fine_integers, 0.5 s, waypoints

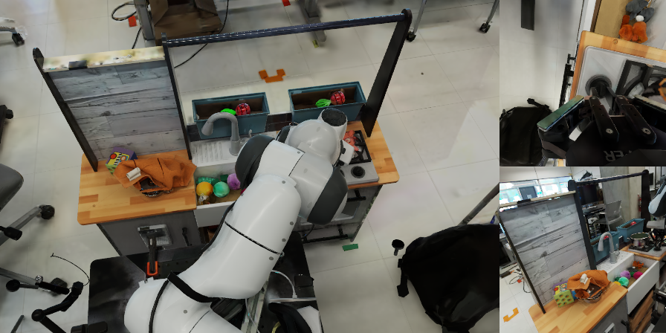R 579 -384 49, 8 1 -100, 97 24 8, 22. Camera -139 -80 1271, 53 -6 -84, -12 -99 0
57937,-38424,4912,19035,24257,919,2166

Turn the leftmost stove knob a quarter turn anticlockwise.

58191,-38445,4150,18956,24204,849,2236
